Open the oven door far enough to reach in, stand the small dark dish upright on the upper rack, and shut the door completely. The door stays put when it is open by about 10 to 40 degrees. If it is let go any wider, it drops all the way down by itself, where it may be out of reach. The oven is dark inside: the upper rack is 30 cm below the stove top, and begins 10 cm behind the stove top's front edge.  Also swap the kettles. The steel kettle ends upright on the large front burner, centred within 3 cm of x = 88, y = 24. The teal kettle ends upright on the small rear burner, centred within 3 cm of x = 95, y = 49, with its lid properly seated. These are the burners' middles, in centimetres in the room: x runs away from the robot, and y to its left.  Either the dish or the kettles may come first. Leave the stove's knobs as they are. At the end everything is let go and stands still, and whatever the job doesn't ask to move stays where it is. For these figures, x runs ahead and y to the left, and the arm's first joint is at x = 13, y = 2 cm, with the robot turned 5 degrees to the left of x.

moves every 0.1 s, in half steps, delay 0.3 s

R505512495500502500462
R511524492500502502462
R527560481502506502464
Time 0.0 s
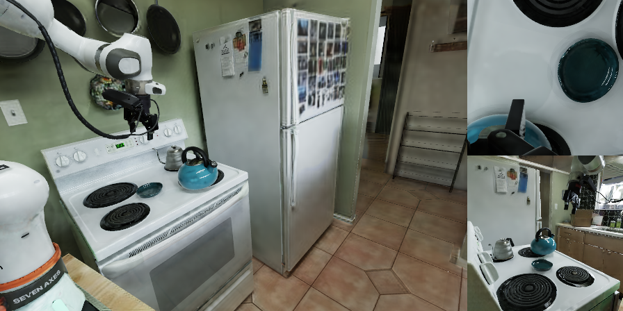C521 R406558463477597512416474547088e380463347

R544592471505508503473
R560628458505510507482
R571652448508512509491
R578664443508512509500
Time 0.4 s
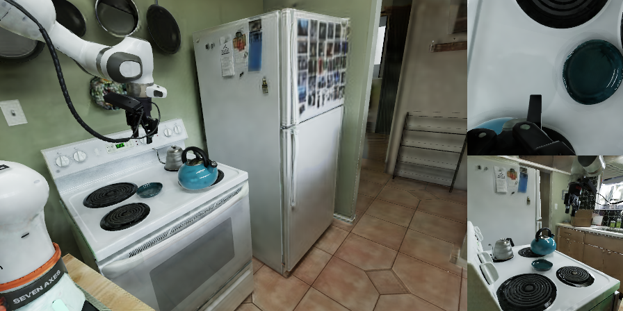C521 R408562462477597512416474548064e380463348

R580670443508514509500
R580668443508514509500
R580668445508514509500
R590662441508514509500
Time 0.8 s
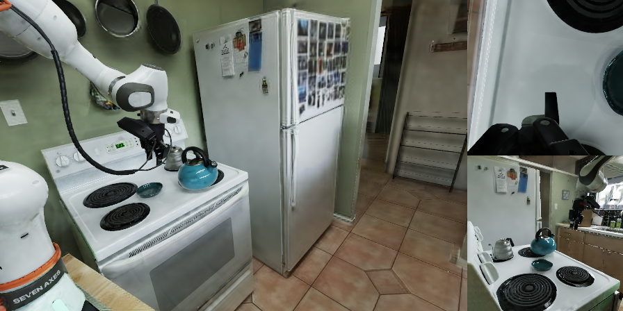C521 R418584454475595516421470553050e384463353

R598658440507516507500
R600652441509516507500
R599646448509518507500
R573644476507514507500
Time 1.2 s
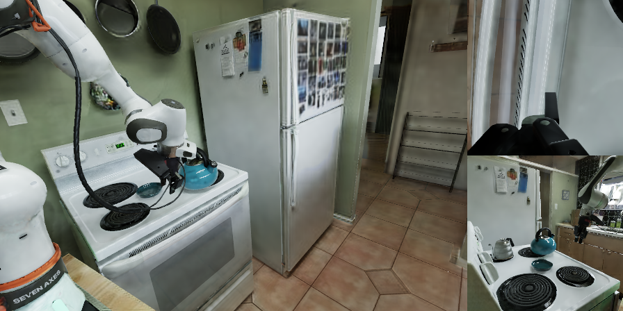C521 R429609445471593522427464558050e393466366

R547646501507510505500
R513646528504504501500
R489646546
R480630550
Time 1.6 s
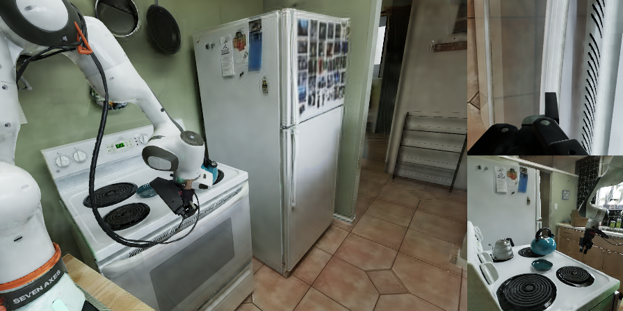C521 R439627436469591527434459563050e404473379

R479616548
R490590540
R499568533
R508540523
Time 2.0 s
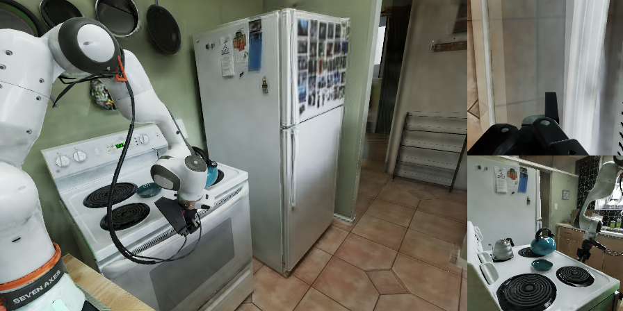C521 R437649439468591528436458564050e413487394

R513520516
R514506512
R514500510
R509498507
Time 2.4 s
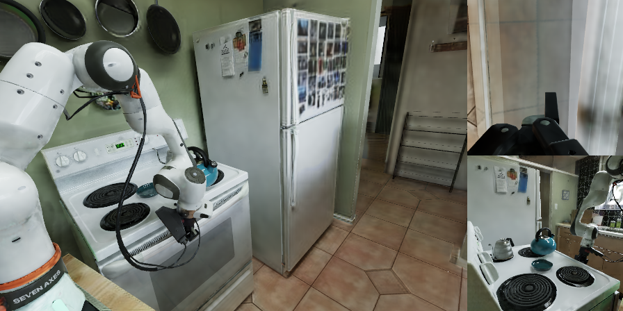C521 R434660443468591527435458564050e417496401

R504498501
hold
hold
hold
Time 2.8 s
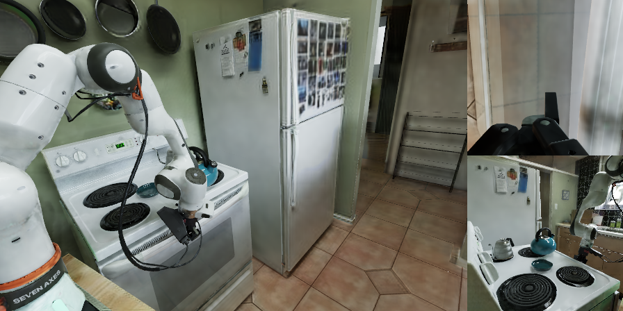C521 R436660444469591529435458563050e417496401

hold
hold
hold
hold
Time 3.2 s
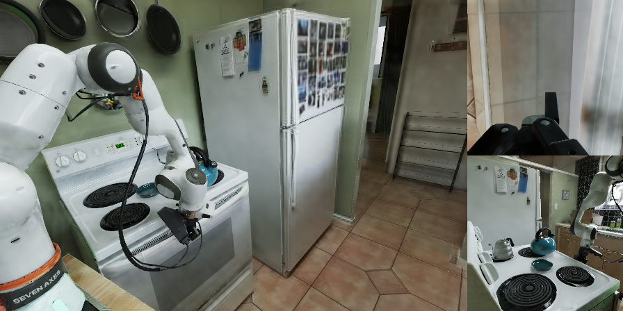C521 R436660444469590530435457563050e418496401

hold
R501502496500500500460
R503502493500500502460
R508502489500500502460
R512502486502500502461
R524506474503500504470
R538510461503500504476
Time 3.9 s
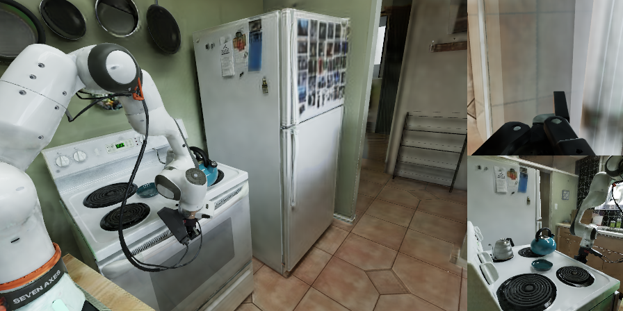C521 R436660444469590530435457563035e418497401

R563520435507500507476
R589528411509500509476
R619542382512500512490
R642556360512500512490
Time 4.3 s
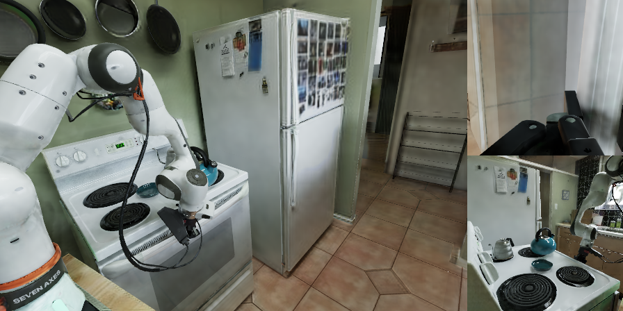C521 R435660445467589531436454562025e420497400

R652570350512500512490
R656582347510500511490
R650592350510500511490
R642598360508498511490
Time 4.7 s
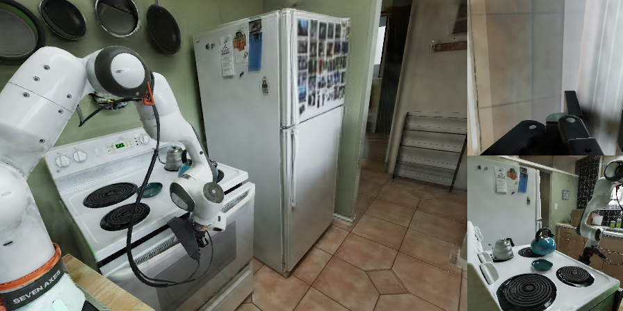C521 R445663435459583539441444558025e429501395

R633606369510496513490
R624612377510494513490
R617620384510494515490
R613626387510492515490
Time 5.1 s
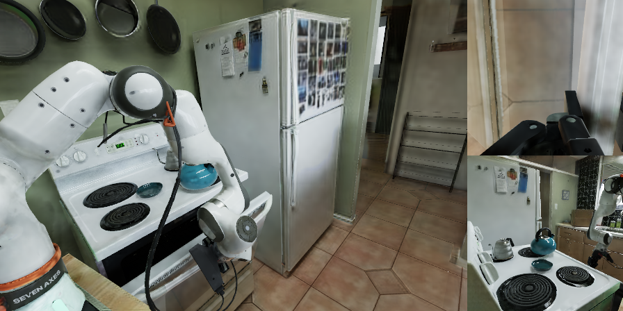C521 R463672418454575547447434554024e445514386

R601624399508492513490
R589620411506492513490
R566596433504492510490
R547574452500492510490
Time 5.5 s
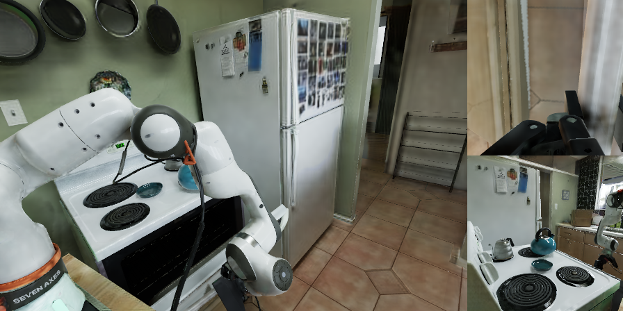C521 R478685403449567554452426548024e457533375

R526548472495492509490
R514530484491490508490
R505520491491490506490
R501514496490490504490
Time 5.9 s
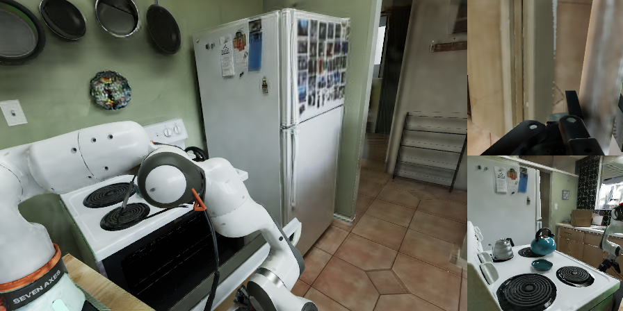C521 R487696394448562558455422543024e461551365

R499510496490492504490
R500510498490492504490
R500510498490492504490
R498508498492494503490
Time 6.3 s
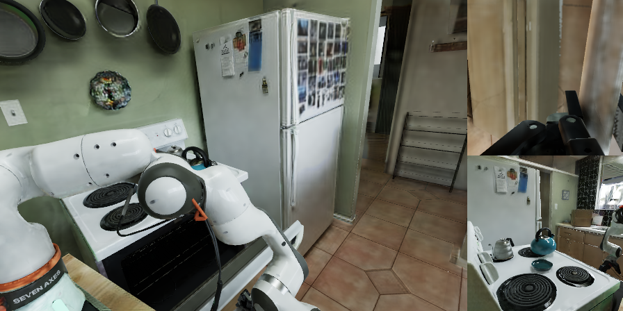C521 R489699393447561558455421542024e461556363

R498508498494496503490
R498506500
R498506500
R496506501
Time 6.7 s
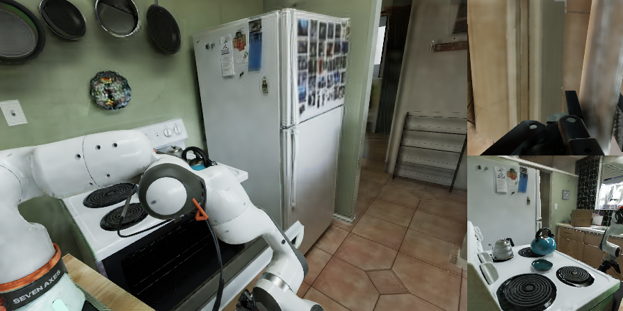C521 R489699392445562556455422543024e460557364

R496504501
R496504501
R496504501
R496504501496498503524
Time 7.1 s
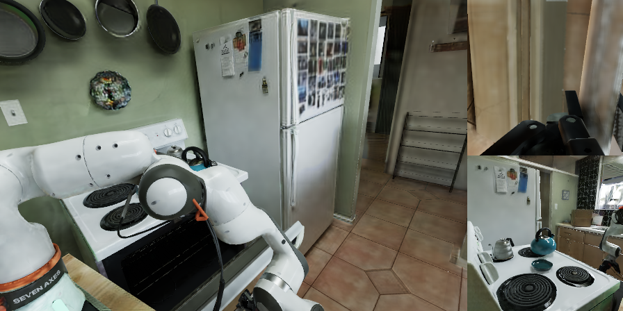C521 R489699392445562555455422543024e460557364

R496504501496498503524
R496504501496498503524
R494502499496500503518
R495500495496500503509
R498498490
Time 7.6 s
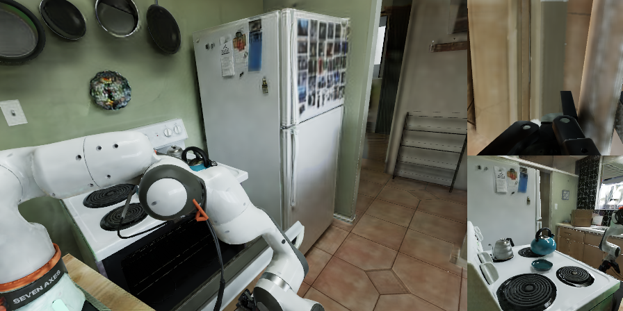C521 R489700393445563555454422543034e460558364

R498496490
R499496494
R498496498
R498496500
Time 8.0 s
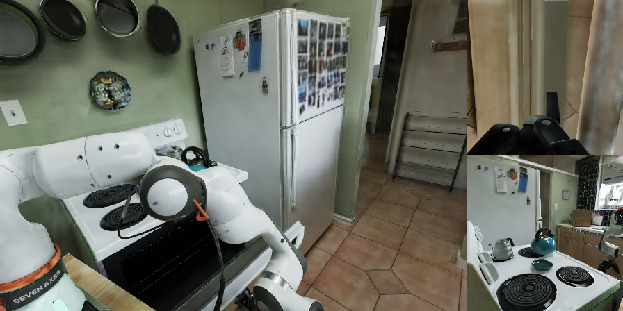C521 R489700393444563554455422543048e460558365

R498496500
R498496500
R498496500
R505488493
R514478486
R535456466
R553434451
R552414457501504504500
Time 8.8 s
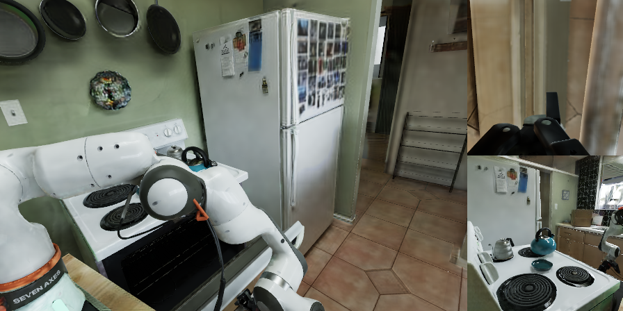C521 R489700392444563553455423544048e460558364

R542404469499506506500
R503396506496506511484
R466390538490508516484
R426376571485508521486
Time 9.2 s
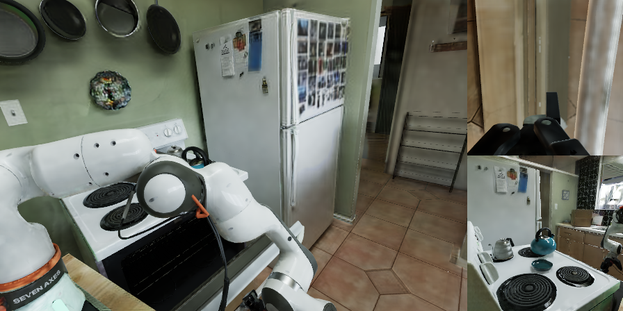C521 R495693385443563553455423545048e461554362

R399362589480508526495
R384350600478510526500
R380342598476512526500
R379340592476514524500
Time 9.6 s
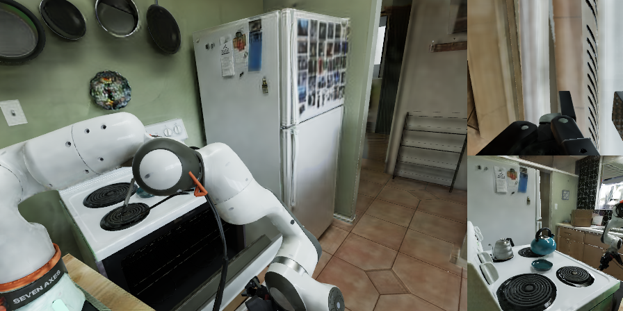C521 R493680389441561553464422550032e461543365

R382340588476516524500
R384344584477516522500
R386346585477516522500
R381358592477516522500
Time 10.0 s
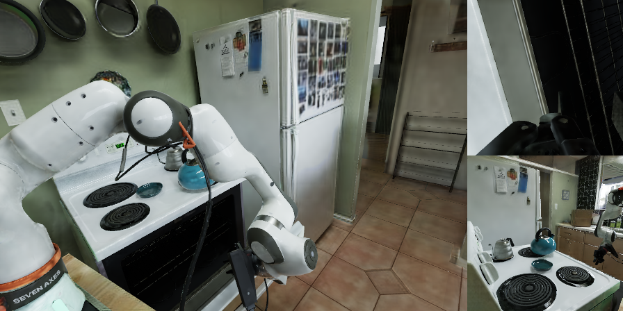C521 R478660406434558548477424560032e454523376

R376368601479518524500
R368392612481518521500
R364412621483518521500
R360436624483516519500
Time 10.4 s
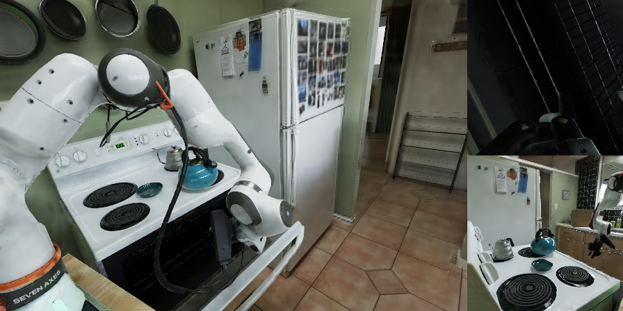C521 R463640419429555544489430571032e443504382

R362454625482516517500
R364466627482516515500
R368468627482516515500
R371468628482516515500
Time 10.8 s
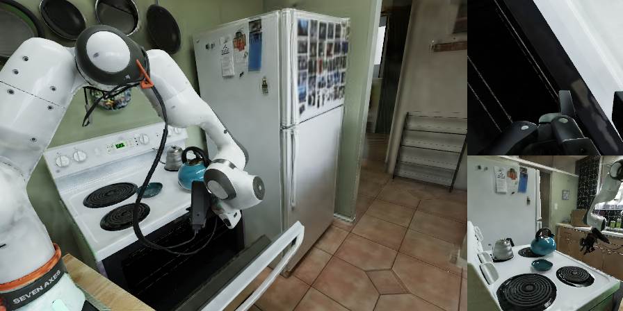C521 R442627437425550543502437577032e431494386

R373468628482516515500
R387470615484516515500
R399472605486516512500
R430478578489514510500
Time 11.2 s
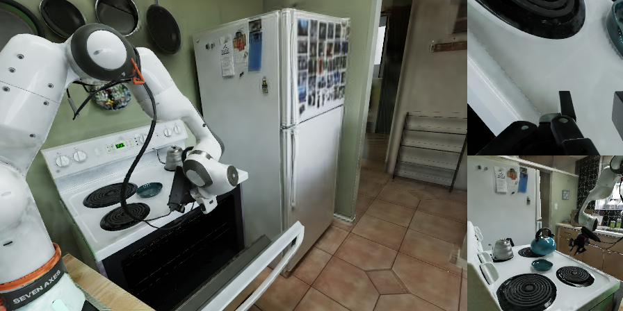C521 R421623457422546541511445583032e423490391

R455482558491512506500
R483488535494510503500
R502490522498510500500
R509492517500510500500
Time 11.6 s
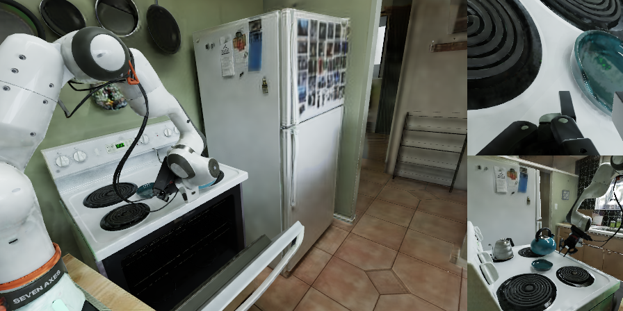C521 R404620471420544541517452586032e417490395

R510492515500508500500
R510492513500508498500
R510492513502508498500
R508492511502506500500
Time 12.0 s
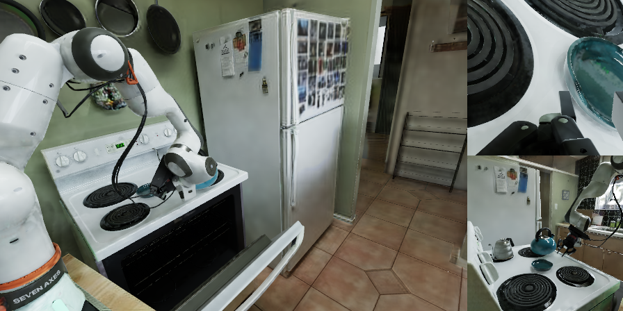C521 R402620473420543541519454587032e416490396

R503494506
hold
hold
hold
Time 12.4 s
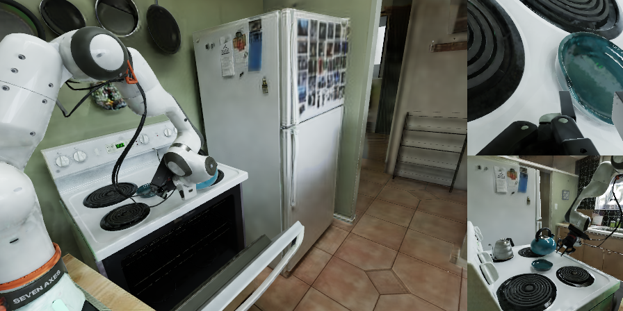C521 R403619475421544543521453586032e415489396

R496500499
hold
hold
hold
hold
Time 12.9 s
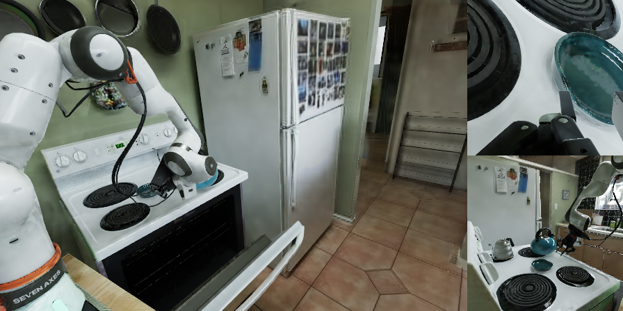C521 R404619475421543544522453586032e415489395

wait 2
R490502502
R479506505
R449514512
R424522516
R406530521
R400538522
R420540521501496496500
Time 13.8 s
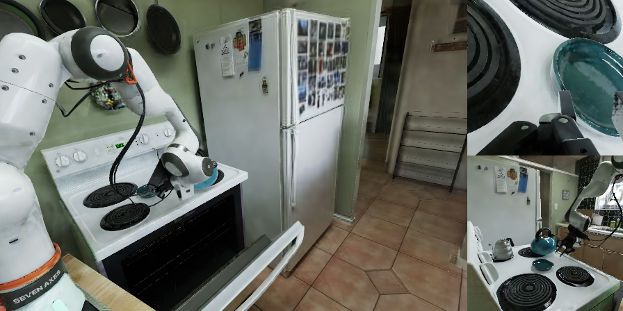C521 R400619476421543545523454586032e415489396

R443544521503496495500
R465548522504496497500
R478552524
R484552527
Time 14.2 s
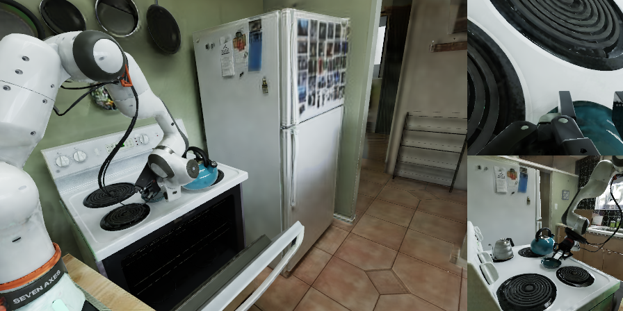C521 R386622480421544544523455586032e411489398

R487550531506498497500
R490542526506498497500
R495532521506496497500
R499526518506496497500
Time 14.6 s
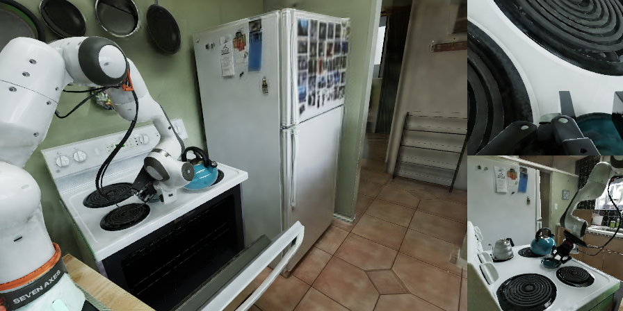C521 R381626481422544544523456587032e410492401

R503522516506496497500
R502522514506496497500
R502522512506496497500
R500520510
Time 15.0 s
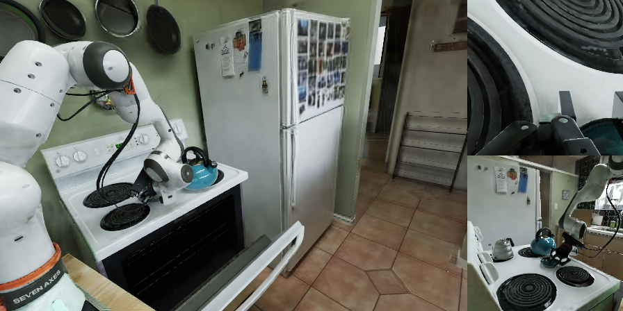C521 R380628482422544544523455586032e410494403

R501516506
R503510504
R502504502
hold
